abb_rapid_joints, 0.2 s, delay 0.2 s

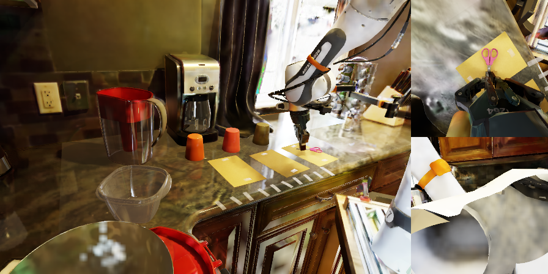R joints -18 6 -34 -140 -15 141 -58, 247 -392 25, -25 -7 -97, -29 96 1, 8. Camera 326 593 416, 31 -87 -37, -94 -35 4
MoveAbsJ [-18.2,6.4,-34.3,-139.8,-14.6,140.6,-58.4], vmax, fine, tool0;
g_MoveTo 8.0;

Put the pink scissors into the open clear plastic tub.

MoveAbsJ [-11.0,-6.3,-26.0,-140.6,-17.7,126.5,-42.5], vmax, fine, tool0;
g_MoveTo 0.1;
